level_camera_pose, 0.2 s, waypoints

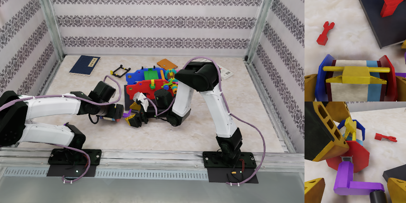R -101 785 751, -95 26 18, 20 5 98, 73. L -189 758 749, 14 73 67, 98 1 -22, 82. Camera 820, 0 69 73, 100 0 0
R475696438405526518520505598073 L453689437514573567598501478082

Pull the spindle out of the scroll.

R475697438405527519521505598072 L453689437514573567598501478041
